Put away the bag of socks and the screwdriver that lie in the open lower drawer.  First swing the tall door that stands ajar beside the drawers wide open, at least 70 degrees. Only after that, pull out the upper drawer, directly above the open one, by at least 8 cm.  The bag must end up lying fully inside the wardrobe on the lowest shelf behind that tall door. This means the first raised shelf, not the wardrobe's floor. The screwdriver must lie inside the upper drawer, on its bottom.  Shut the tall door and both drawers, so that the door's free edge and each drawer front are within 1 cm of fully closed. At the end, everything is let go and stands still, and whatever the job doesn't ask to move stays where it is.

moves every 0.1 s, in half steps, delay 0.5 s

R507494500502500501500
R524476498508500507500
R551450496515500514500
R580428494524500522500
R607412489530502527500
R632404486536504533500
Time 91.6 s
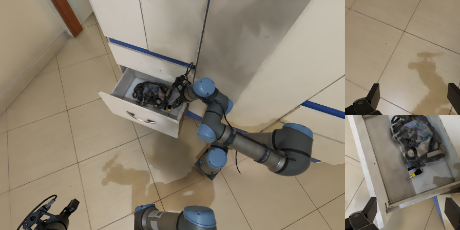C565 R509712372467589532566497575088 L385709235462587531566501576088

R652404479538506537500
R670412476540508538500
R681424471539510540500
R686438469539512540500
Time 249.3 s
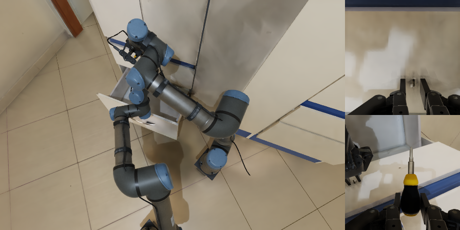C565 R456675423482586548421459545028 L483722429534541584593500463006

hold
hold
hold
hold
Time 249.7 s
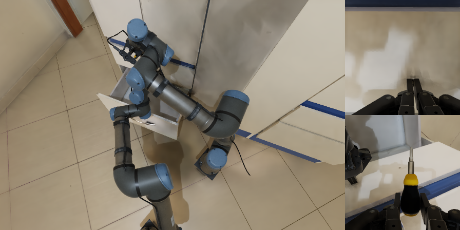C565 R456675423482586548421459545028 L483722429534541585593500463004

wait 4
L497500489
L495500481
L491500472
L490500471
L489498468
L492498474
L492498474
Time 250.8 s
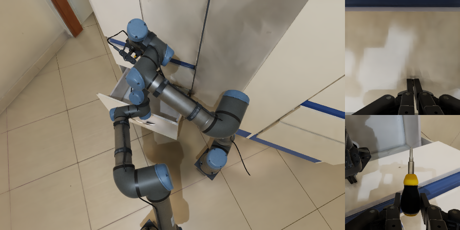C565 R456675423482586548421459545028 L482722427534541585593500463004

L490498473
L489498468
L489498468
L489498468
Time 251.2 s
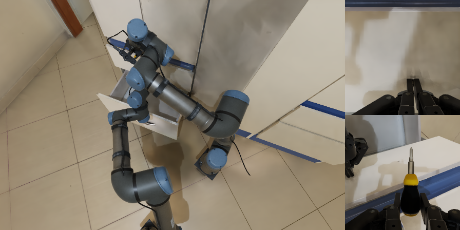C565 R456675423482586548421459545028 L480722422534541585593500463004

L489498468
L493498477
L492498474
L490498473
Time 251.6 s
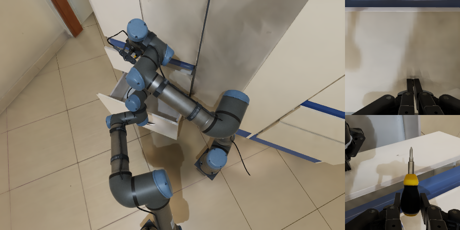C565 R456675423482586548421459545028 L478722417534541585593500463004

L488498465
L489498468
L489498468
L489498468
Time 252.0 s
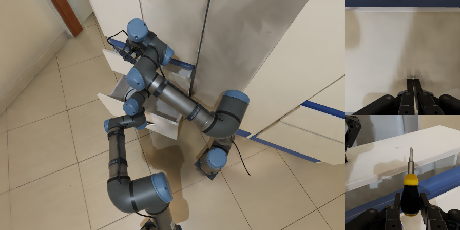C565 R456675423482586548421459545028 L476722413534541585593500463004

L489498468
L493498477
L493498477
L492498474
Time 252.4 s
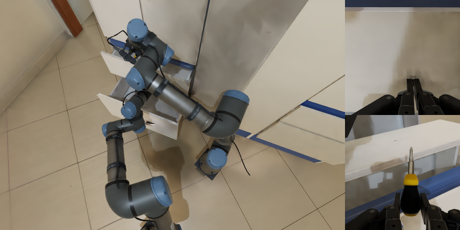C565 R456675423482586548421459545028 L474722407534541585593500463004

L488498465
L489498468
L489498468
L489498468
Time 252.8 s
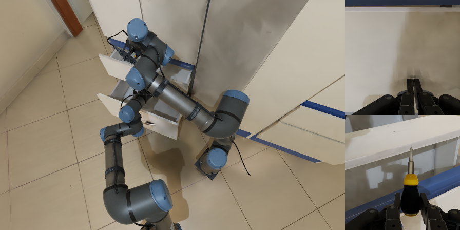C565 R456675423482586548421459545028 L472722403534541585593500463004

L490498466
L494498478
L494498478
L494498478
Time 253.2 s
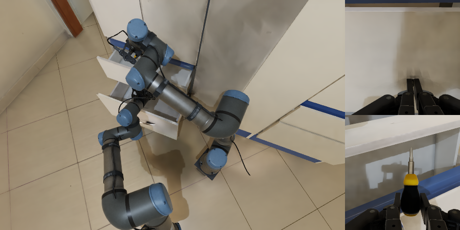C565 R456675423482586548421459545028 L470722398534541584593500463004

L491498472
L494498475
L494498478
L493498480
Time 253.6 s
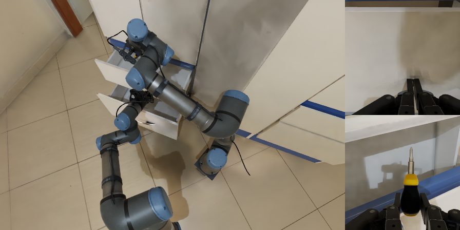C565 R456675423482586548421459545028 L468722393534541585593500463004

L495498481
L496498484
L497498486
L498498487
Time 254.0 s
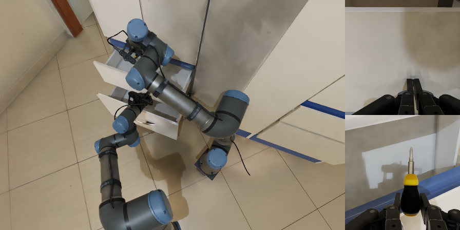C565 R456675423482586548421459545028 L467722389534541585593500463004

L498498487
L498498487
L497498489
L499498490
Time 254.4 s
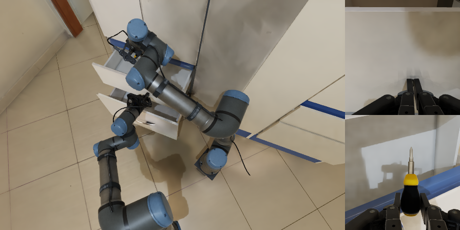C565 R456675423482586548421459545028 L466722386534541584593500463004

L499498490
L499498490
L499498490
L500498493
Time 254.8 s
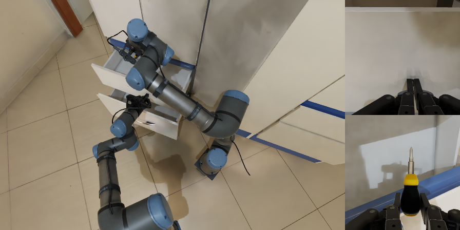C565 R456675423482586548421459545028 L465722385534541585593500463004

L500498493
L500498493
L500498493
L500498493
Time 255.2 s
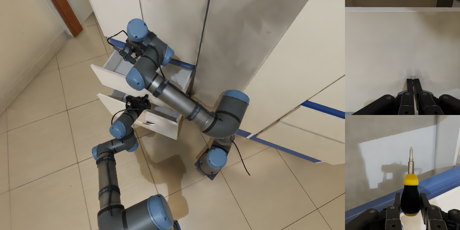C565 R456675423482586548421459545028 L464722383534541585593500463004

L500498493
L500498493
L500498493
L500498493
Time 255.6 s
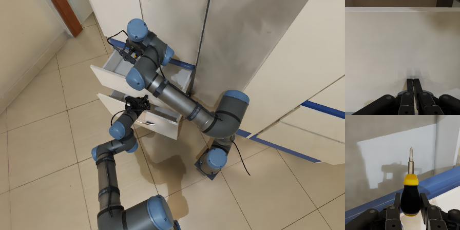C565 R456675423482586548421459545028 L464722382534541584593500463004

L500498493
L500498496
L502498497
hold
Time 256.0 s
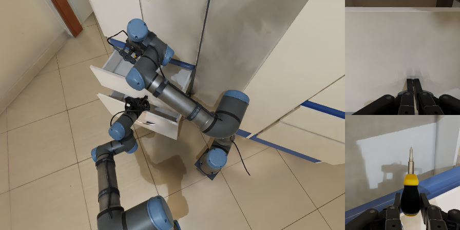C565 R456675423482586548421459545028 L464722381534541584593500463004

hold
hold
hold
hold
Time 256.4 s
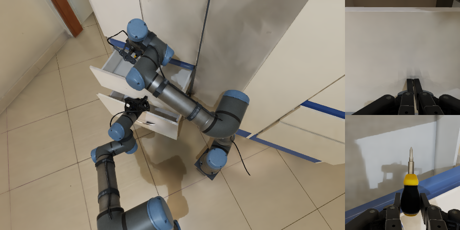C565 R456675423482586548421459545028 L463722381534541584593500463004

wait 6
R522570499484492484490
R579710485443478452490
R576696485447480456490
R616730458424478452490
R603670450435484468490
R590640458445488472490
R523536486484498492490
hold
hold
